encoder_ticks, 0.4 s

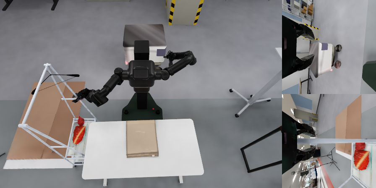R joints 73 -157 49 -123 -77 24 -44, 86 -771 219, 5 -86 -51, 100 6 -1, 47. L joints 134 57 -9 -116 57 1 25, -554 336 229, -71 -4 -71, 6 -100 -1, 66. Camera 1062 13 1807, -55 -1 -84, 0 100 -1
2881,264,2607,654,1173,2326,1542,47,3574,2696,1943,732,2697,2062,2328,66

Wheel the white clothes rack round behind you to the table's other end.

2857,225,2600,575,1145,2337,1501,66,3574,2696,1943,732,2697,2062,2328,66
